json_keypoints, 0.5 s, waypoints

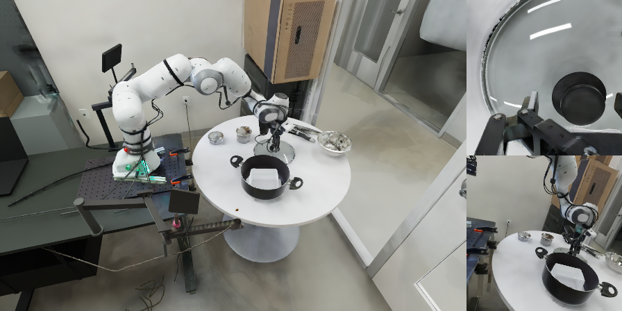R 710 86 41, 0 -1 -100, 24 97 -1, 82. Camera 214 -983 1022, 17 72 -67, 97 -22 0
{"arm": {"points": [709.9, 86.9, 160.9, 697.4, 36.9, 41.3, 722.3, 135.4, 40.6]}}

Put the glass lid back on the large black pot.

{"arm": {"points": [712.9, 87.1, 160.9, 700.0, 38.1, 40.8, 724.6, 137.1, 41.1]}}
